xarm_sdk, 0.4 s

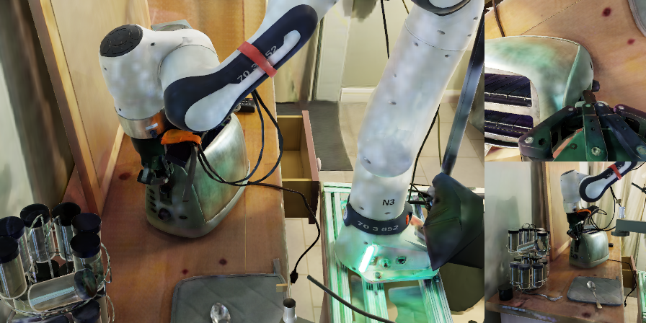R 419 70 147, -9 -23 -97, 32 92 -25, 1. Camera 213 959 874, 6 -80 -60, -100 -7 0
arm.set_servo_cartesian([418.7, 69.9, 146.7, -165.7, -0.4, 160.7])
arm.set_gripper_position(6)

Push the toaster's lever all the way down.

arm.set_servo_cartesian([424.4, 71.4, 111.3, -165.0, 0.0, 159.8])
arm.set_gripper_position(10)
